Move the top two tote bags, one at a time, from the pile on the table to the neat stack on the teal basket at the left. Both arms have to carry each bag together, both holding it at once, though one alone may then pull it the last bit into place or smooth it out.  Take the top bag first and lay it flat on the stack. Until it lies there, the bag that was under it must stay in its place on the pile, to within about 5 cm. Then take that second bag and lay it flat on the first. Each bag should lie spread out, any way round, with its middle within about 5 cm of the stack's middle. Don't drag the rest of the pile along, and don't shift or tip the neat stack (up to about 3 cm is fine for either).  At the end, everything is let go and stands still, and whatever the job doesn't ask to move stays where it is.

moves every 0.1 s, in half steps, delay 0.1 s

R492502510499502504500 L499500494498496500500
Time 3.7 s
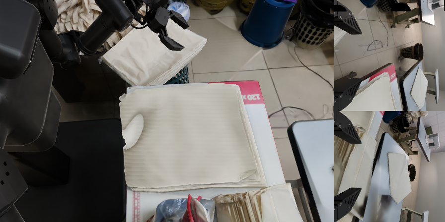C564 R568658225573559535543501410108e449651215 L524694422579560486481501402108e407687400

R486504520498502507500 L498498490496492501500
R473504542497504511488 L496496476494488501490
R462510557494506518488 L494494468492482500490e497504472
R473502550495502514489 L497492470494488499492e495504481
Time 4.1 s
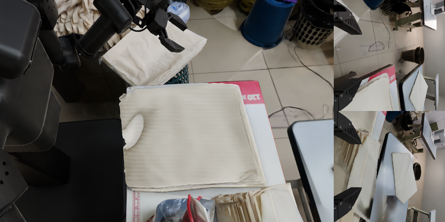C564 R563660230569566531539502408104e450650216 L524694420579560490490498401104e407688397

R475500549497502513482 L491496473494488501486
R462506540494508518486 L493496471492482502489
R448510556494510524490e507422459 L494492460490482500492
R452506547493508520500e507434469 L498492474494488499500
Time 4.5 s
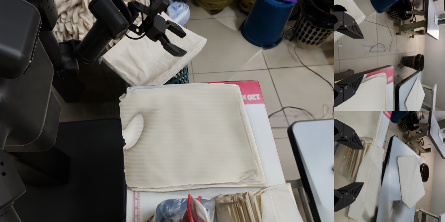C564 R559662239563572528538504407085e451644212 L522694414579561497502493400090e408689390

R445504553494510524487e516442482 L496492474494488499489
R442506557492512527487e519440485 L493494473492482500490
R439510564493512529490e517434484 L490494467492480500492
R453510544493510522500e508442484 L487496489496484501500
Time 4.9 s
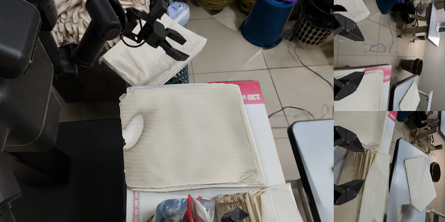C564 R551663250556580524533505406073e453635209 L522693407580560501511487401080e407689386

R454518538491508523487e510452491 L485496487495482505489
R457518543491508523488 L485498481493480506490
R459516553493506520491 L487498479492478508492
R460520557495506520488 L486500475491482514489
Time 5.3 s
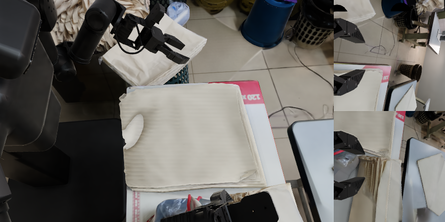C564 R542666259543589516525505403061e456627208 L520692403578562507522484404070e405689388

R461528559495506522491 L486500468493486520491
R475520539495502514493e516480508 L491500480494492516493e536498520
R481522531497500511492e513476503 L492502477496502526491e545490565
R480526521493504512494 L494508477500508533493
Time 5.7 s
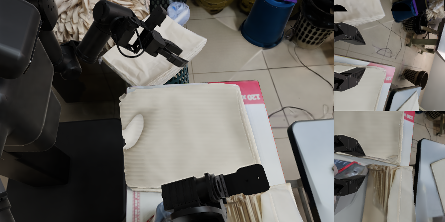C564 R535671269532594512521505402051e461625211 L518691397571570509530482406061e410687394

R475538531496504515491 L496510474501514539488e522382795
R474540537496504515493 L481524472505516546491e550336772
R476540535496504515491e520490516 L477528475508516550488e580326695
R474540537496504517493e520484516 L482522484509514545491e593348611
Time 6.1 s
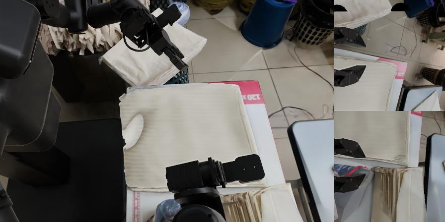C564 R531678275522597507517503401042e464626214 L517691391552585502525486404049e418669433

R476536528494506516491 L492510485507512537488
R477538532496504515493 L495504481504512534491
R478536530497504515491 L498502482504512532488
R479532526497504513493e518486516 L502500489504510526491e564428501
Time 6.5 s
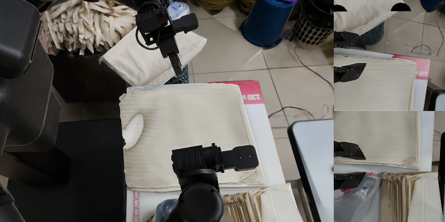C564 R526686281511599503513502401033e469625218 L513694385525597499518495402036e435646446

R482528521497504511495e515476511 L502500493505508519494
R494510508 L502498500502504510500
R496508507499500502494 L501500496500504510493
R494510510499500504495 L499502494501504512493e525472494
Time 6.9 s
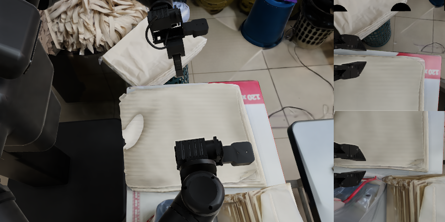C564 R523690284505600501510501401027e471622221 L513694383513599500513498401028e444637445

R493512512499502506500e510476508 L502500493502504510495
R492512510e510470506 L501500494502504508500
R497506503497502503500 L499500494500504508500
R493508506 L499500496500502508500
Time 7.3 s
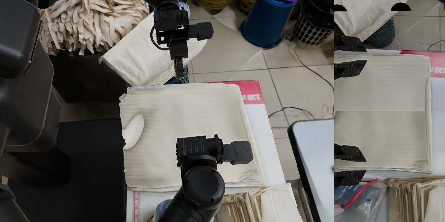C564 R522693286502600501509501400023e473620222 L512694382505600500511499401023e449633444

R494510510499500504500 L501500496502502508500e521472493
R495508505e508482508 L499500496501502506500e517472496
R497504503e505480505
R503496497
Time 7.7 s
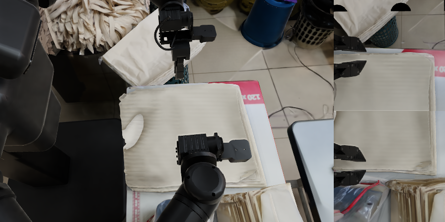C564 R521694287499600501509501400023e474619223 L512694381500600500509500400023e452629443

hold
hold
hold
R500510500 L500512500
R500522498 L502522501
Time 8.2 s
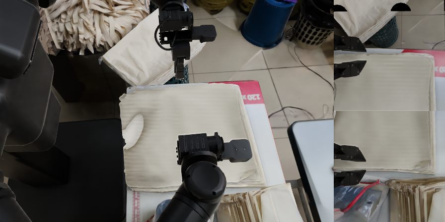C564 R521694287500600500509500400023e474618223 L512695381501600500510500400023e452629443

R500546492 L499546504
R500558490 L499560504e505494497
R498546492e503504503 L495550503e506486499
R499538494e503500505 L500534510
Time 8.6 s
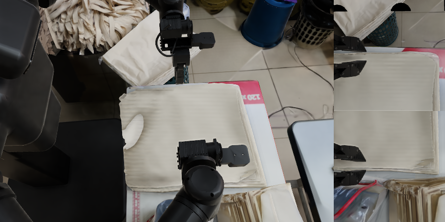C564 R521702286500600501509501400023e474620223 L512703381500600499509499400023e452629442

R504532493 L503532505502502500500
R501530494 L499532504
R499526494 L497528503
R499522494 L499522502e506492499
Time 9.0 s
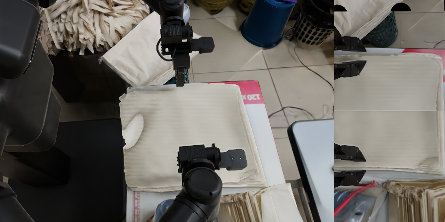C564 R522708286500600501509501400023e475621224 L513709382501600500509500400023e453629442

R499518496 L498520500e506488499
R498518499 L501514504
R500516498 L500514502
R499516496 L500514502
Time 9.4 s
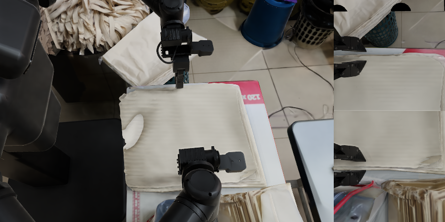C564 R522711285500600500509501400023e475622225 L513713382501600500508500400023e453628441

R499516496 L499516502
R497512497 L498510500
R498506499 L498506499
hold
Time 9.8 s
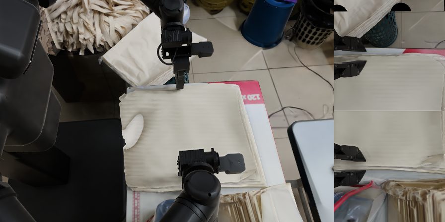C564 R522713285500600500509500400023e475623225 L513714383501600500509500400023e453629441

hold
hold
hold
hold
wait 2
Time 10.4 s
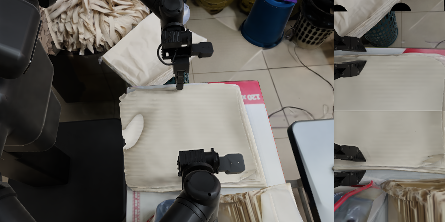C564 R522714285500600500509500400023e475623225 L513715383500600500508500400023e453629441

hold
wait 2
R499500506500502500477 L500500498500500500477
R498500511500502500477 L501500494500500500477
R496498509500500500485 L501500494500500500485
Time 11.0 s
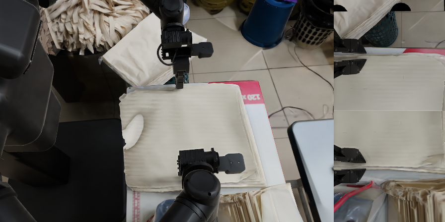C564 R522714285500600500508500400012e475623225 L513715382500600500508500400012e453629441

R497498505500500500492 L500500498500500500492
R499498504500500500492 L500498500500500500492
R499500504500498500492 L500498500500500500492
R499500504
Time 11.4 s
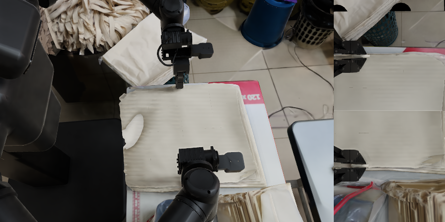C564 R522714285500600500508500400009e475623225 L513715382500600500509500400008e454629441

R499498504
hold
hold
hold
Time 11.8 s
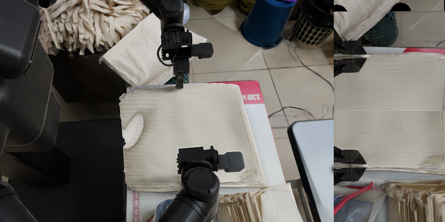C564 R522714286500600499508500400009e475623226 L513715382500600500509500400008e454629441

hold
R499492502 L500490498
R499484504 L499482496
R499464504 L502462493
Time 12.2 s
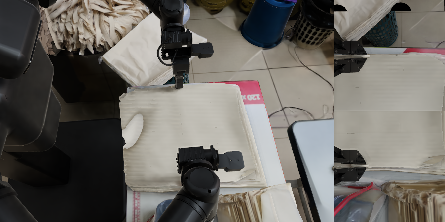C564 R522713286500600499508499400009e475622226 L513714382500600501509501400008e454629441

R499446506 L502446491
R503432505 L506428492
R505424503 L505420495
R508418498 L508416500e503450505
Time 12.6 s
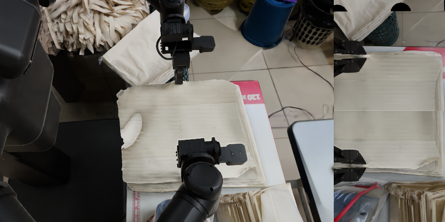C564 R521702288499600500509500400009e475619225 L512703380499600500508500400008e454625442

R508418498 L508418500e503446505
R507450494 L508452506
R507484494 L506486507
R502500491 L500502508
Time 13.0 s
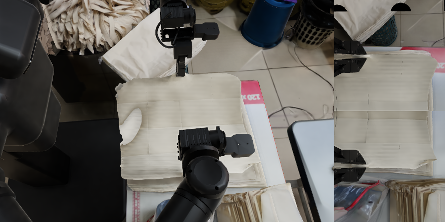C564 R521690289500600500509500400009e475614224 L513690379500600499508499400008e454618442

R502500491 L501500506
R502500491 L503500503
R502500491
R503500495
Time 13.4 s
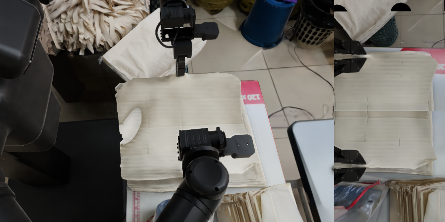C564 R521690288500600500509500400009e475614224 L513690380500600500508500400008e454618443

hold
hold
hold
hold
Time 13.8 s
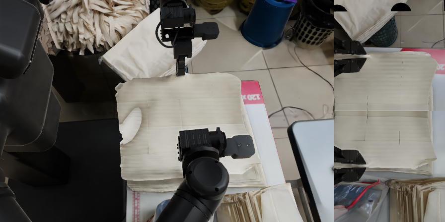C564 R521690288500600500509500400009e475614224 L513690380500600500508500400008e454618443

hold
hold
hold
hold
R498500507504502501492 L498498507
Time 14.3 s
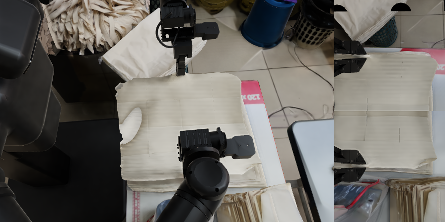C564 R521690288500600500509500400009e475614224 L513690380500600500509500400008e454618443

R495498514508502500492 L497498515
R489496530519502502492 L493496531502502501492
R484494543527502502492 L490492542504502501492e485474514
R480492554532502503492 L487492557506502501492e478468518
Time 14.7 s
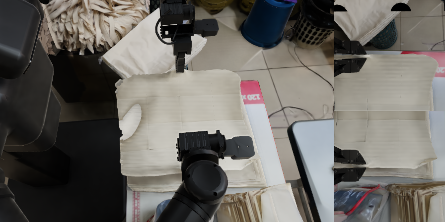C564 R520689292499600510507510401009e474614222 L512690384500600502508501400008e452617444

R477492565533502502492 L486490569508504500492
R483496541519502502492 L490496542
R483500539513502501492 L490498542502502501492
R477498559516502500492 L487500557504504501492
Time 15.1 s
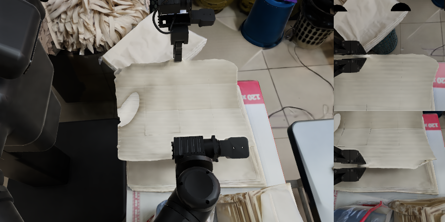C564 R517688303498596528505528404009e471616219 L510688395500600506506506400008e448613448

R477500559515502501492 L487500563506502501492e475478514
R478500561513502501492 L486502559506502501492e479476513
R476502570512502499492 L486500567506502501492
R473502575512502499492 L484504570507502502492
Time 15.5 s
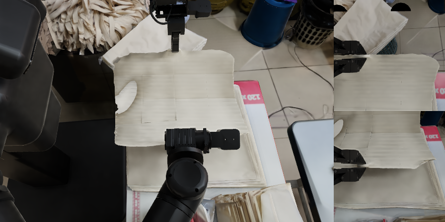C564 R513687315499593537503537407009e472619220 L508688408501599510504510401008e443610450

R481502550508500500492 L490504544
R481502548508500500492e506530515 L490502544504502501492
R478500563510502500492e507536521 L488502559504504499492e478488510
R471502575513502501492 L484504568504504501492e474486512
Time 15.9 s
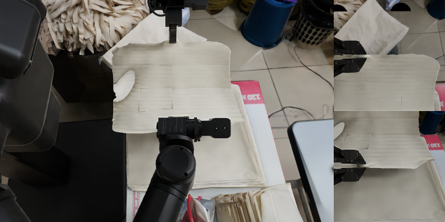C564 R509688326500590543502543410009e473622223 L506689419500599514503514401008e439610452

R479500550508500500492 L487502546
R479500550508500500492 L488502544504502501492
R477500565511502502492 L488502559506502501492
R473502575513502501492e510540535 L484502568506502501492
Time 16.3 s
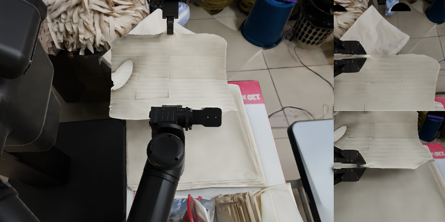C564 R505688338501587549500549413009e475627227 L504689431500598518500518402008e436609454

R481502550508500500492e504536524 L490502542
R479502550508500500492 L490502542502502500492
R476500563510502500492 L489502556504504499492
R468500574513502501492 L484502568504502501492
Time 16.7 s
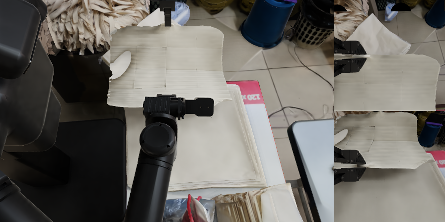C564 R502688349502584554499554416009e477632232 L502689442501597522499522403008e432609455

R477500549509502502492 L488502542
R479504548506500501492 L488508542502502501492
R476508563508500500492 L487512557504504501492
R470510573511502502492e502544549 L483514566504502501492
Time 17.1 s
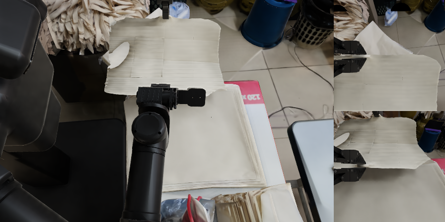C564 R498689360503580559498559420009e478637239 L500690454501597526497526403008e430610456

R480508546506502501492e497534532 L489508538
R480512546505500503492 L488516536502500501492
R481518558506500501492 L486526553e486498503
R474524570506500501492 L480530561502502501492e481500507
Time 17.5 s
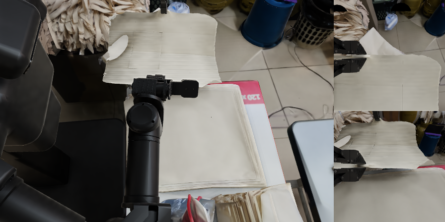C564 R495691371504578563497563422009e479642246 L498694465502596529496529404008e428611457

R480516544 L488516536
R482516544504500501492 L489520530
R482524554 L487532546502502500492
R474530564504500501492 L478538555
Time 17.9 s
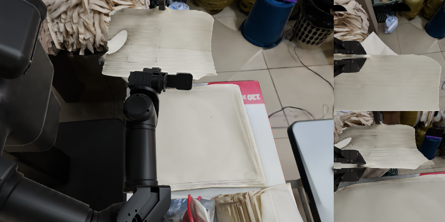C564 R492695382504576565496565424009e479646255 L495698476502595530495531405008e425612458

R480520544e489528538 L485528532
R480522544e487528538 L486528534502500501492
R481524556505502503492 L487534548
R473526566507500502492 L478542555502502501492
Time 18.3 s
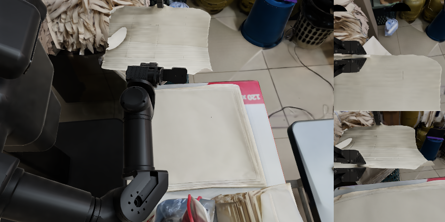C564 R489700392505574567496567426009e477651264 L493704485503595532495532406008e422614458

R479522540 L483528533
R482526535 L484536529
R484536545502502500492 L489546540
R479536540 L480546538501500504492
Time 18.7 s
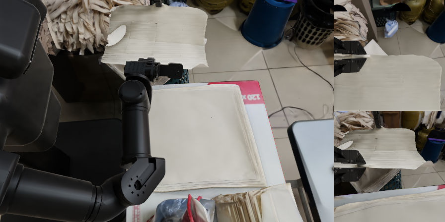C564 R486705401505573568495568427009e475654271 L491711494504594533494533406008e421615459

R484546527 L485552524
R491558521502500501492 L492564518
R488542511 L488546511
R489544507 L488546509
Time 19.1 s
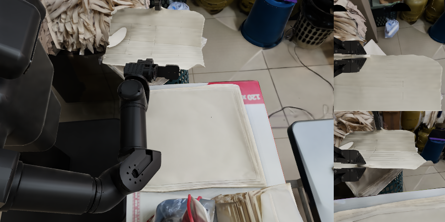C564 R484714406505572569495569428009e472657277 L490721500503594534494534406008e423618458

R495556512 L496562509
R489566507 L488568509
R487558507 L486560512
R491538506 L491542506
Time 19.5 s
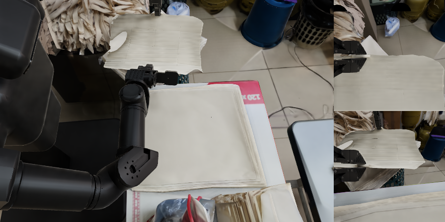C564 R484725407505572569495569428009e470660279 L490732502503594534494534406008e427620457

R493526506 L488530503
R495510505500500500514e489512505 L492522502
R495502503500500500513e490510500 L494520501
R495498505502500501510 L495520503
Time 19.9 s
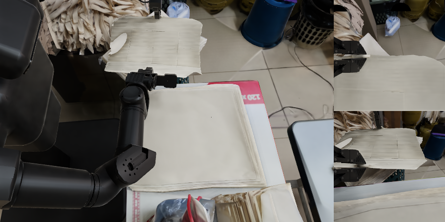C564 R483730407505573569495569428014e468661281 L489737503503594534494534406008e430622456

R497498505 L495520503
R498478499 L494516510
R497462495 L496514515
R501458496 L496510517
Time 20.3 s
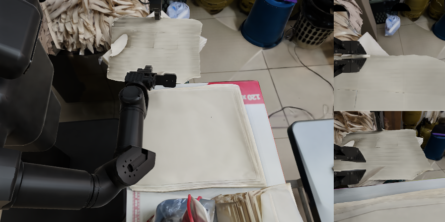C564 R482728407505572569495569428020e468662280 L489740505503594534494534406008e432624455

R505474497 L496508509
R503478497 L496508507
R503480495 L496508507
R503478497 L496506507
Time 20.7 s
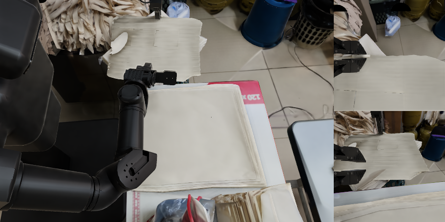C564 R482723406505572569495569428020e469661278 L489741508503594534494534406008e434625454

R503482497 L495506505
R503482497 L497506505
R501484498 L497506505
R503484497 L497506505
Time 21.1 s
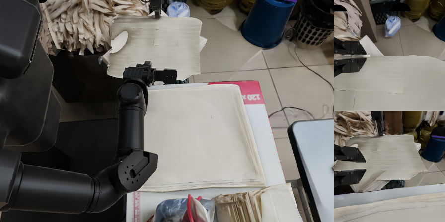C564 R482719406505572569495569428020e470660277 L489741509503594534494534406008e435626453

R503486497 L497506503
R504490499 L496506501
R502494500 L496504499
L495504497
